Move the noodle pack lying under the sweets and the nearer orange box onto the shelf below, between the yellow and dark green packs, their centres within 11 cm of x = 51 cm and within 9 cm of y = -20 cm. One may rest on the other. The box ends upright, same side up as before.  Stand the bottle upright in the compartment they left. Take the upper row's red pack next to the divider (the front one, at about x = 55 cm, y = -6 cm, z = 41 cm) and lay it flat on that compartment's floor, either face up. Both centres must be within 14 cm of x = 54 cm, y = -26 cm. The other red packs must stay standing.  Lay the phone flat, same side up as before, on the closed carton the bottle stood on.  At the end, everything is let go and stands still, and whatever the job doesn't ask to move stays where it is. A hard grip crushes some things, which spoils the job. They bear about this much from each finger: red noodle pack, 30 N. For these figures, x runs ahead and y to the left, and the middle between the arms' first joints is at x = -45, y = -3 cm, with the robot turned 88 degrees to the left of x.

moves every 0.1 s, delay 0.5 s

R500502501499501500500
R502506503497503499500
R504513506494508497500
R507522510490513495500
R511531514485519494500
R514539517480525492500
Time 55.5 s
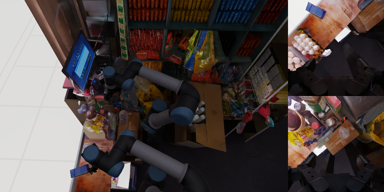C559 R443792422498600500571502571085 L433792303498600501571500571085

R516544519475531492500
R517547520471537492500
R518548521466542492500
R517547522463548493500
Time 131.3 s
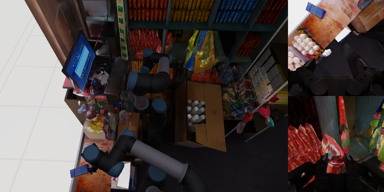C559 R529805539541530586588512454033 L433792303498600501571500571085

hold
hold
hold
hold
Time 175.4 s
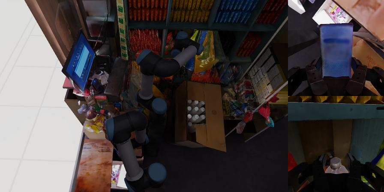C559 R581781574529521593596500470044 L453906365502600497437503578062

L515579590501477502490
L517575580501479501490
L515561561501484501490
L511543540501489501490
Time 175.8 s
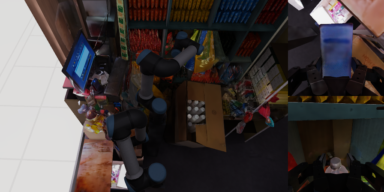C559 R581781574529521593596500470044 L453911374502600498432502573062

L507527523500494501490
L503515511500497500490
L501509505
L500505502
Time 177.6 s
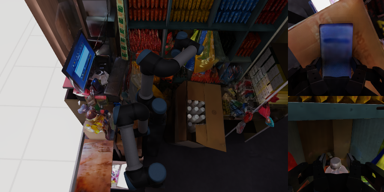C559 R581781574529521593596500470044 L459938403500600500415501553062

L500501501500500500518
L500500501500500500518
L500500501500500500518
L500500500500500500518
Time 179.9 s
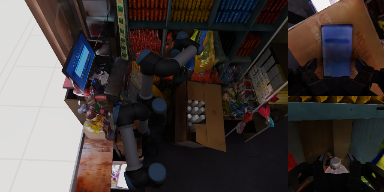C559 R581781574529521593596500470044 L459938402500600500415501553080

L502473496
L502474496
L502480497
L501486498
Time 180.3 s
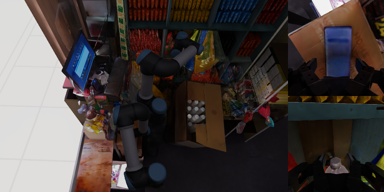C559 R581781574529521593596500470044 L459932401500600500415501553080

L501491499
L501495499
L501496500
L501497500
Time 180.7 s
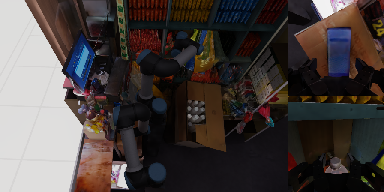C559 R581781574529521593596500470044 L459927401500600500415501553080

L500498500
hold
hold
hold
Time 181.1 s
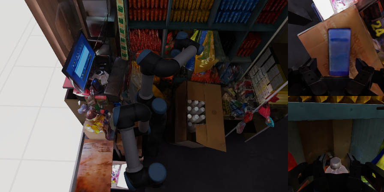C559 R581781574529521593596500470044 L460924400500600500415501553080

hold
hold
hold
hold
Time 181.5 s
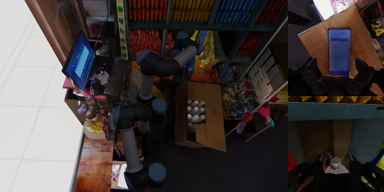C559 R581781574529521593596500470044 L460923400500600500415500553080

hold
hold
hold
hold
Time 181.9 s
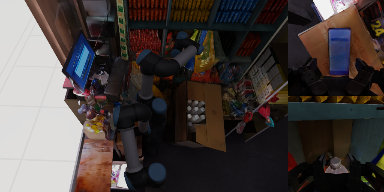C559 R581781574529521593596500470044 L460923400500600500415500553080

hold
hold
hold
hold
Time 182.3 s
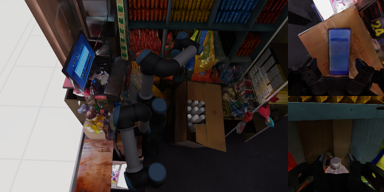C559 R581781574529521593596500470044 L460923400500600500416500553080

done
